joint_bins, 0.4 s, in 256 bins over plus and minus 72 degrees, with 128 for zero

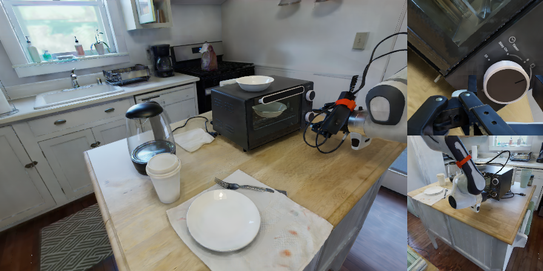R joints -23 35 -10 -124 160 123 -36, 618 -331 71, 94 -26 -24, 1 -68 74, 57. Camera 298 463 407, 71 -53 -46, -63 -78 -7

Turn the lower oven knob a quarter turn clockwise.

128 128 128 128 128 128 128 0
